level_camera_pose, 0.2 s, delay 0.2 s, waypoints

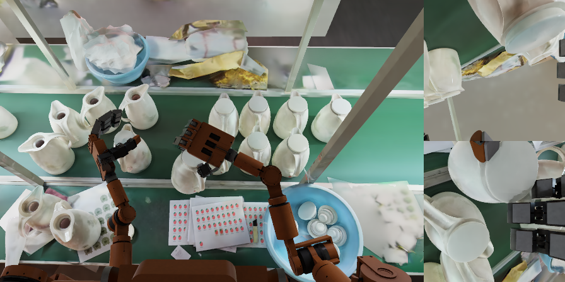R -71 1004 457, 5 100 7, 18 6 -98, 44, tips -129 -48 137, -172 -123 125, -113 -124 127, -91 -150 114. L -328 986 547, 88 22 41, -46 59 66, 115, tips -131 43 141, -208 171 112, -182 201 110, -153 225 99. Camera 1271, -1 88 47, 100 2 0
R482751364505600507518506402044t500500500i500500500m500500500r500500500 L418747387588522541454559566115t500500500i500500500m500500500r500500500

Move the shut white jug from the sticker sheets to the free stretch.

R464755383514599507505506400042t500499499i499499501 L418746387588522542454559567114t500501499r501499501
